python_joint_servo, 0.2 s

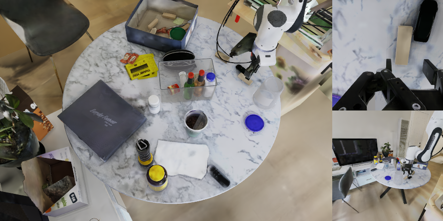R joints -14 24 20 -146 -37 170 -56, 420 102 64, 1 3 -100, -100 -8 -2, 53. Camera 1200 360 1094, -30 -33 -89, -74 67 0
arm.servo_j([-0.248, 0.413, 0.343, -2.543, -0.642, 2.959, -0.971])
arm.gripper.move(0.053)

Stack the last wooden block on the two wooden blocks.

arm.servo_j([-0.201, 0.451, 0.294, -2.513, -0.678, 2.949, -0.933])
